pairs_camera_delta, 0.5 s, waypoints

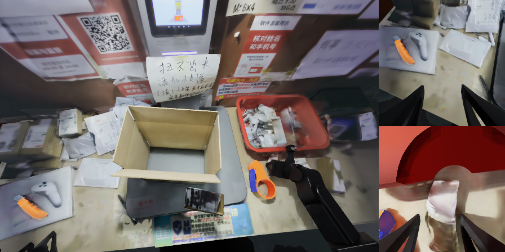R 388 187 697, -14 5 99, 98 18 13, 55. L -397 311 403, -35 -26 90, 89 -39 23, 52. Camera 714, 3 -44 -90

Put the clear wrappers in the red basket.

R: position x=-1 y=-2 z=-1 rotation rx=+0.2 ry=+0.0 rz=-0.1 grip=-55 | L: position x=+0 y=+0 z=+0 grip=+1
